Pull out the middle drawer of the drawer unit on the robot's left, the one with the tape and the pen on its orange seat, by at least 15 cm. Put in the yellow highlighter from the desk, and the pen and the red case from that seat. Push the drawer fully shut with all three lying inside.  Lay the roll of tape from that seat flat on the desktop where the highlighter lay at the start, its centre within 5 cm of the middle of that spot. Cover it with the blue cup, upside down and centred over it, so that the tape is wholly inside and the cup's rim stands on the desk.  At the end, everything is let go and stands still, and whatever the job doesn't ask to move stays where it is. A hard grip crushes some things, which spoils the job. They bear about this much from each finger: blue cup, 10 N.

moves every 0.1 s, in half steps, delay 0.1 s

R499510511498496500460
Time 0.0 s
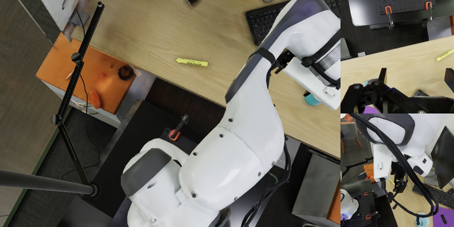C577 R575736325480598491421489560088e502673250

R499520521496492501460
R498540540494486500460
R498554556494480500460
R494574576491470498460
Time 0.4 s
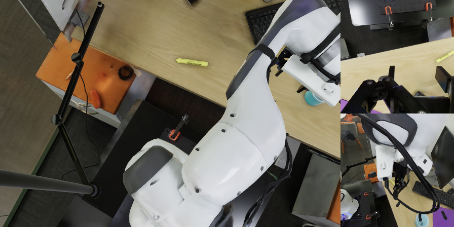C577 R574740329480597489419490557056e504673253

R493586586489466497467
R485604603484458496476
R481618612483454492486
R474630618483448488495
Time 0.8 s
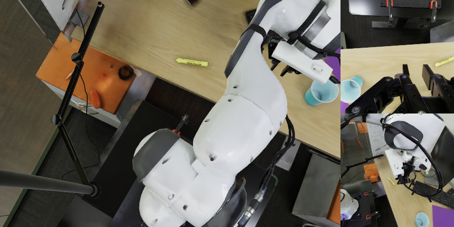C577 R570754343484597480410494543022e509672263

R467636622482446486500
R458638620484446485500
R450638620485446483500
R442636616489444482500
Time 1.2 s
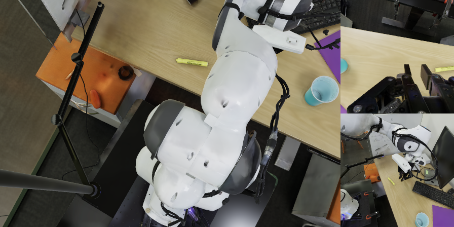C577 R562776361496595470402502519022e514673279

R433632612493444481500
R422630608497446478500
R415628604499448478500
R403626597502448477500
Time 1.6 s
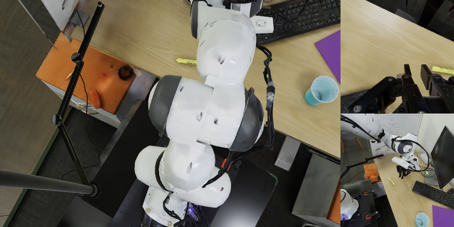C577 R550796377514594468401511490022e515677295

R393624593507448478500
R383620585511448479500
R375616579514446480500
R365608569518446481500
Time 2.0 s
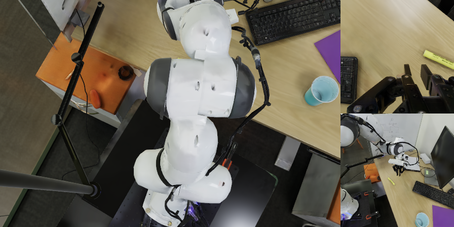C577 R531815390531592478410522463022e512683308

R355602563520444483500
R344590552523442484500
R335582542523440486500
R331566526526438487500
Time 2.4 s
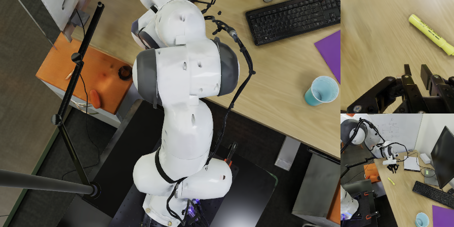C577 R508831398543590499427533440022e504689316

R330552514528438487500
R334532496528436489500
R337516485528436489500
R342500472527436491500
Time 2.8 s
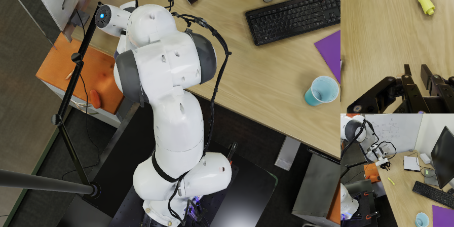C577 R481838398545586525454546424022e494692319

R345492465527436491500
R356490454525438492500
R365488445524440490500
R388496440520444491500
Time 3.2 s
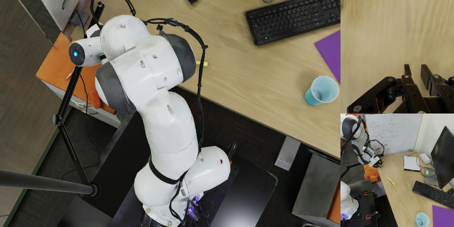C577 R457840392536580549484557419022e484692316

R408502439518446489500
R429524431515444486500
R439544423515438484500
R449566414510432481500
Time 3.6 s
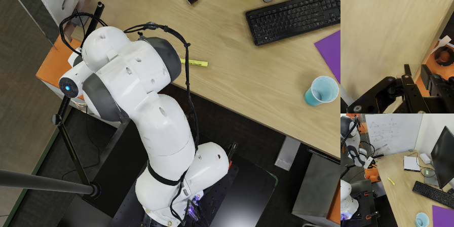C577 R443843381522575562513561422022e477693314

R454580408508428482500
R459580411503426481500
R463578419499426482500
R461576425495426481500
